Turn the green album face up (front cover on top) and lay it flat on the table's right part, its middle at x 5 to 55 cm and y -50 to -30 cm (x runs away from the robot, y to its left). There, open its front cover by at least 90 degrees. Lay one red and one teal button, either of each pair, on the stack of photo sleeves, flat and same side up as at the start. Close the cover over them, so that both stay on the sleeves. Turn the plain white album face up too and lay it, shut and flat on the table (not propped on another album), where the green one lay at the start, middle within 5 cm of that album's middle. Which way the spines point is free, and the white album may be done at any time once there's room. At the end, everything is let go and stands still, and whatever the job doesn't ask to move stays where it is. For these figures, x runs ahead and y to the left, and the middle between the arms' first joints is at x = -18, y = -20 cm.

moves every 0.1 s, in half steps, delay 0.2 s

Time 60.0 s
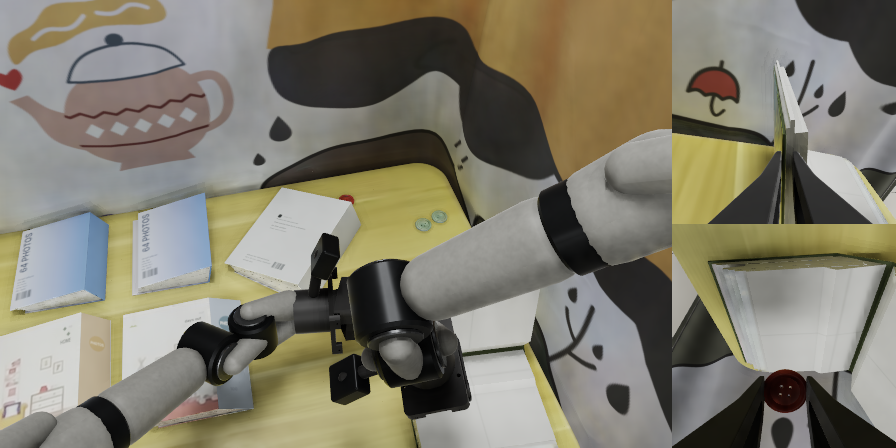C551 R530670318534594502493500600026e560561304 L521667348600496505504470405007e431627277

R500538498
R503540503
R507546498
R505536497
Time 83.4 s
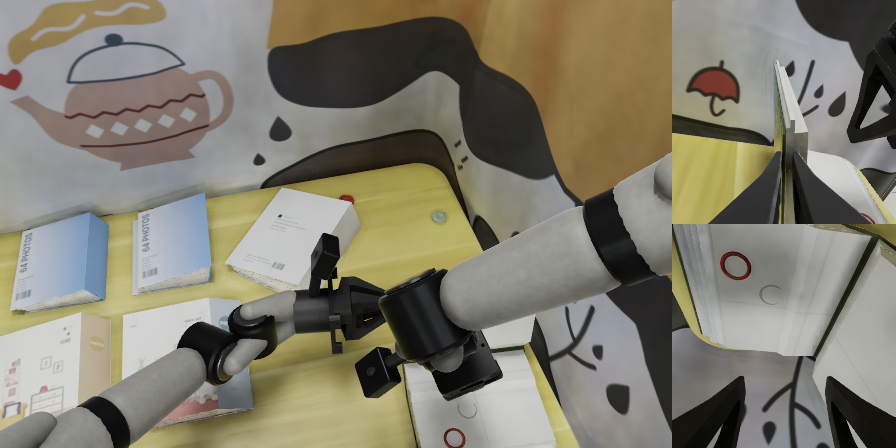C551 R537667327537592511472500596050e566559300 L521667348600496505504470405007e431627277

R489470504
R489474504
R489474504501500502505
R489472504500500502505
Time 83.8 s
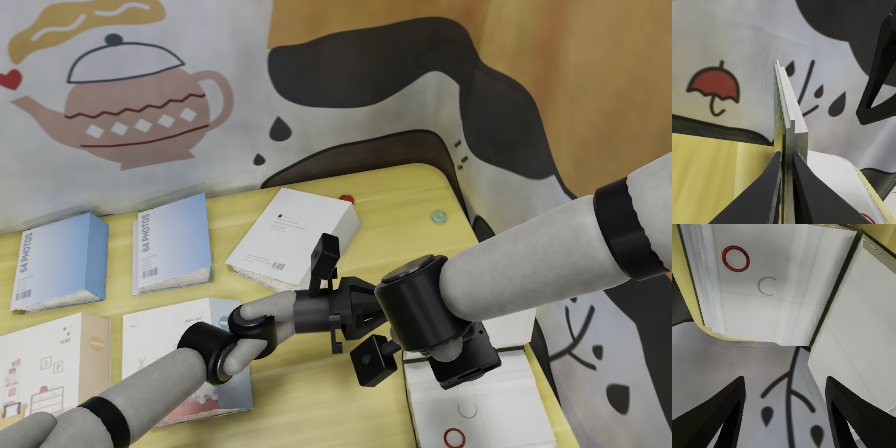C551 R536661328537592511472500596050e566555297 L521667348600496505504470405007e431627277

R491470504
R490468508
R490468508
R490468508
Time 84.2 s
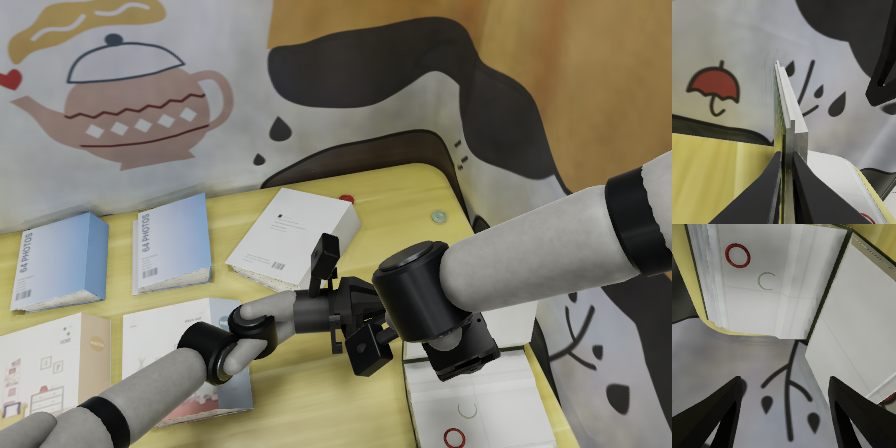C551 R534656328537592510473501596054e566552294 L521667348600496505504470405007e431627277

R490468508501500502500
R492474506
R492474508501500502506 L500498498504500501500
R493472511501502504507 L500498492508500500500
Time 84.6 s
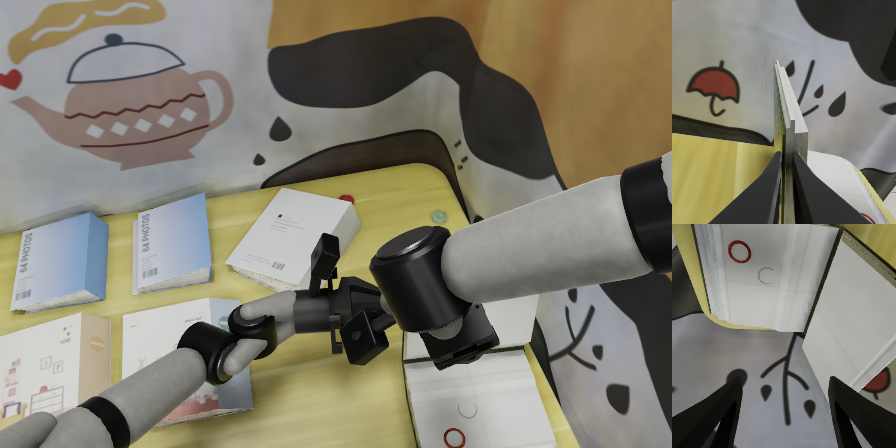C551 R533651329537593510473501596054e566549290 L521667348600496505504470405007e431627277

R492468517503504505505 L500498492512498501500
R494468517503504505500 L502496490512498503500
R493470513 L502496490512500503500
R493468513501502504500 L501496488512500501500
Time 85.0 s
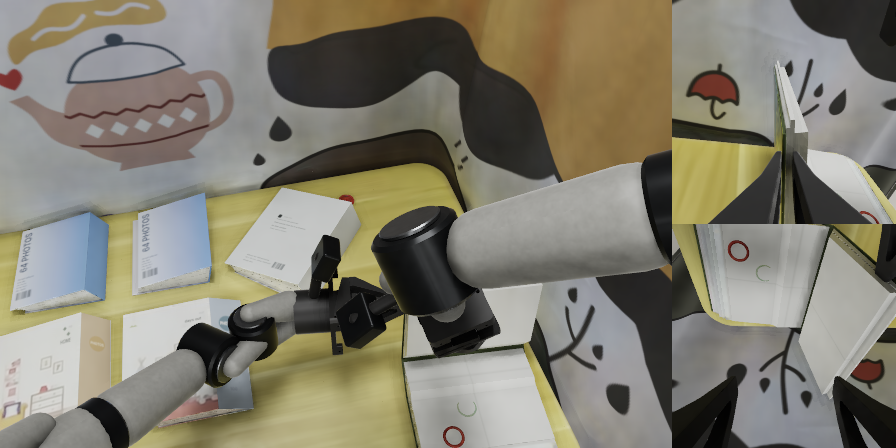C551 R532646330535593509475500597060e567547287 L521666348600496505504475403007e431627277

R492468515503504505500 L501498488512500501500
R495472513503504503500 L502496490508500502500
R497474514501504504505 L502496490508500502500
R498474516501506506505 L503498488512500501500
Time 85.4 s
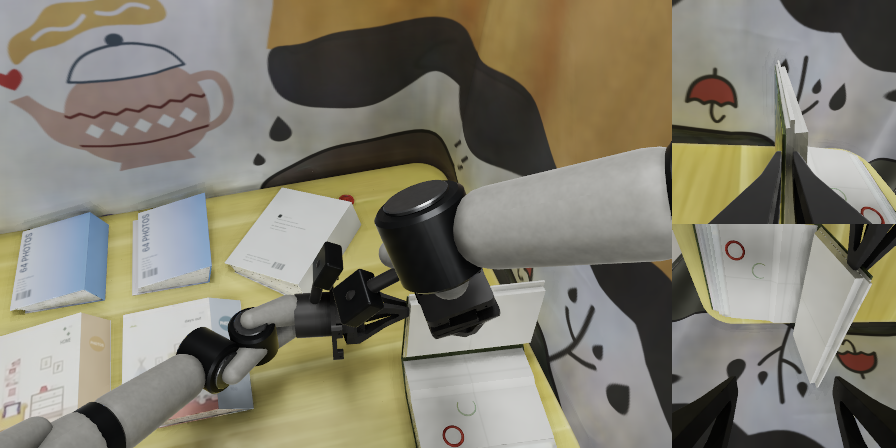C551 R531641333533594509477499597060e568545284 L522666346600497505505482402007e430627276

R497470522504508507500 L503498486512500501500
R497472520502508507500 L503498488512500503500
R498472516502508507500 L503498488512500503500
R498472516502508509500 L503498486512500501500
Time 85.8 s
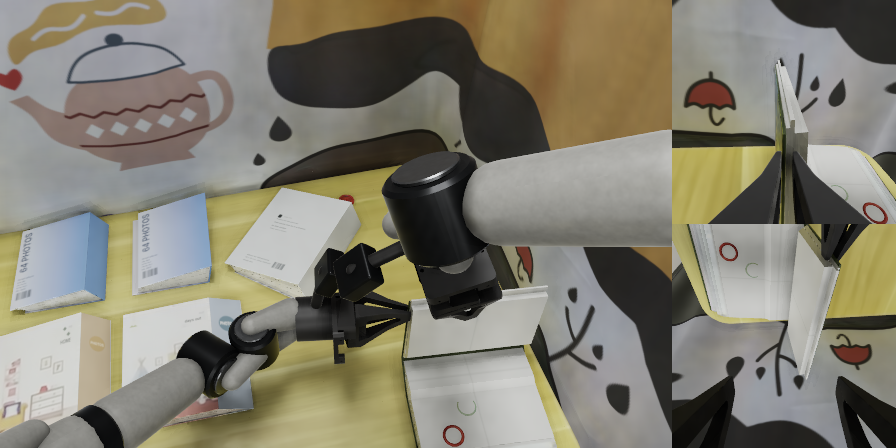C551 R530636336530595508482497598064e569544283 L522666344600498505505489401007e430627275

R496470516500508508500 L501498486512500501500
R497480512501506506500 L500496490508500500500
R497482512501506506506 L502498490508500500500
R497480514500508508506 L503498488512500501500
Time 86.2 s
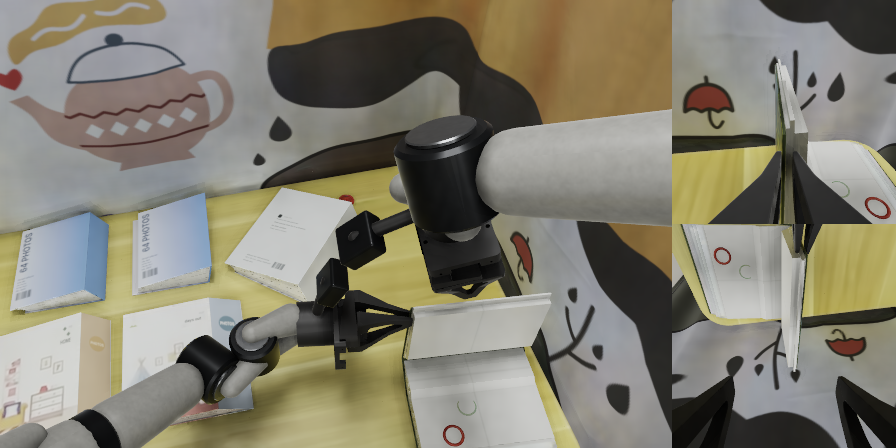C551 R531631339527596508488496599064e570544281 L522666342600500505505497400007e429626274

R497474520502510509500 L503498486514500501500
R500476518502510509500 L504498484514500501500
R498476516500510510500 L503498486514500503500
R500476518500512510500 L503498486512500501500
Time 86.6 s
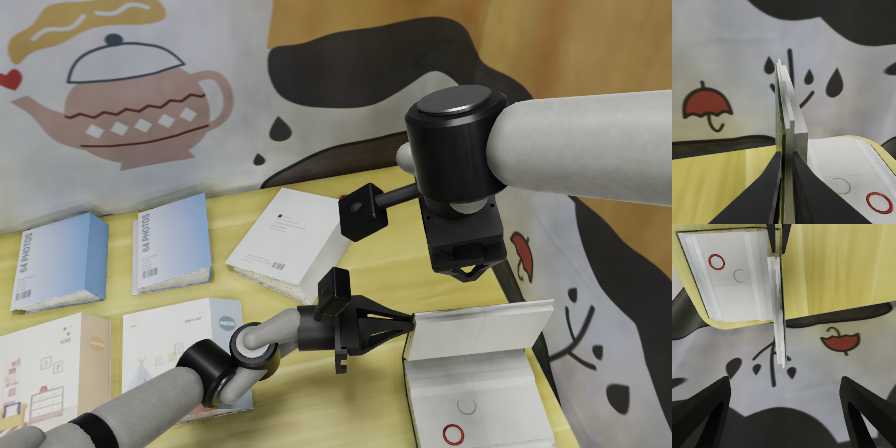C551 R530627342523597507493494600069e571544281 L523666340600501505505504400007e429626274

R499484512501508506500 L503500488508500500500
R500486510501506506505 L501500488510500500500
R499482512498510508505 L501500486512500501500
R500476518500512510500 L503500486512500501500
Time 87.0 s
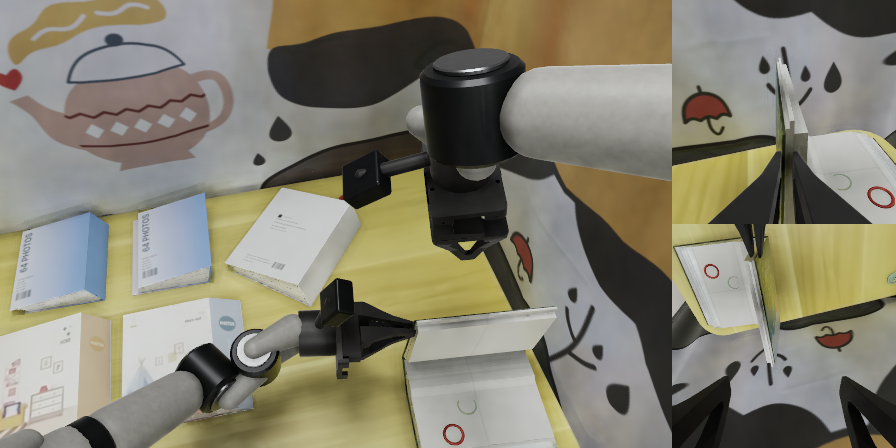C551 R530623345518598507499493600070e572544280 L523666338600502505505512401007e428626273

R500478516500512508500 L503500486512500501500
R501480515500512508500 L504498484514500501500
R500478518500512508500 L504500484514500501500
R500486510501508506500 L503498488508500500500
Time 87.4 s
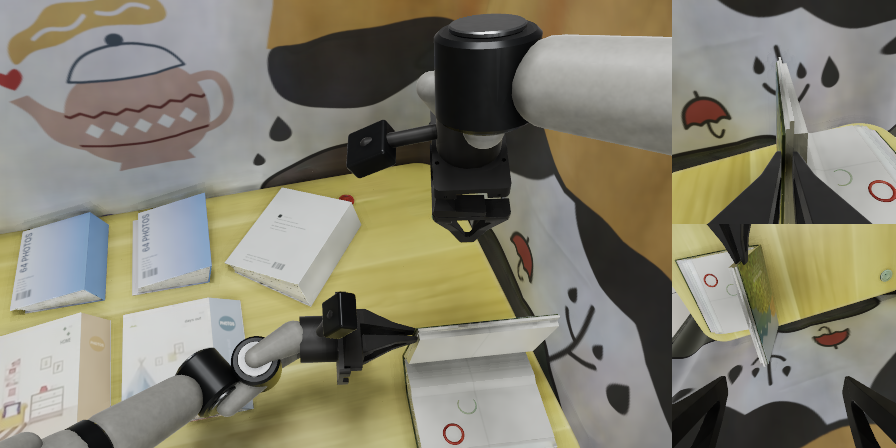C551 R531618349514599507507492599073e572544281 L523666336600503505505520402007e428626273

R502486511501508506505 L503500488508500500500
R499482514500508508505 L501500486512500501500
R499476520500510510500 L504500484514500501500
R500478516500512510500 L503500486512500501500
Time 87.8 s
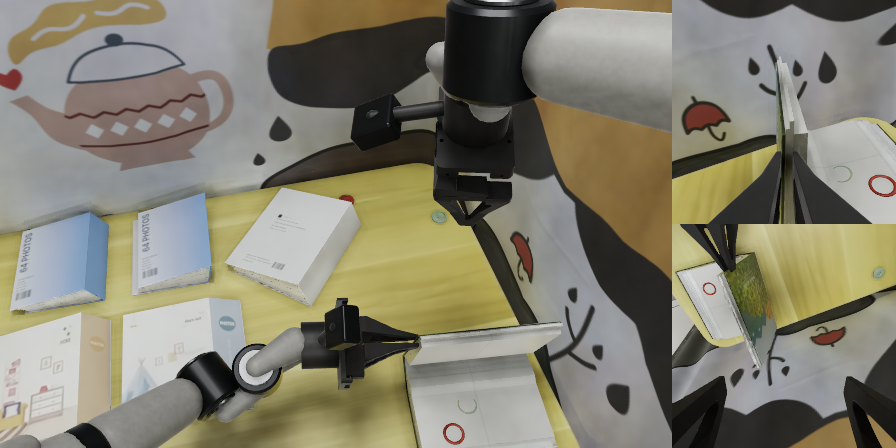C551 R531615352510599507513492599075e572544281 L524667335600504506504527404007e428626272

R500480516500512510500 L503502486512502501500
R500478516500512508500 L502502484512502501500
R500486510499508506500 L501500488508500500500
R498488510499506506505 L503500488508500500500
